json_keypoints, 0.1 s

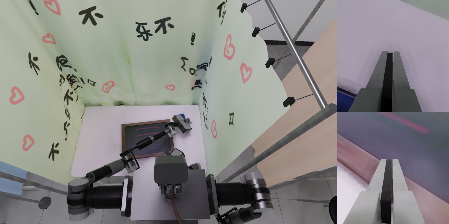R 352 25 31, 60 55 -58, 68 -74 0, 0. L 609 -199 25, 41 -65 -64, -85 -53 0, 0. Camera -104 23 1408, 51 -3 -86, -3 -100 2
{"right": {"points": [279.9, -41.3, 100.4, 345.0, 32.4, 30.9, 358.5, 17.6, 30.9]}, "left": {"points": [560.1, -121.7, 102.7, 600.3, -204.7, 25.3, 617.3, -194.2, 25.4]}}

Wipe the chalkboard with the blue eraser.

{"right": {"points": [280.0, -41.0, 100.6, 345.1, 32.5, 30.9, 358.6, 17.8, 30.9]}, "left": {"points": [556.8, -118.5, 99.1, 598.2, -200.8, 21.6, 615.0, -190.0, 21.7]}}
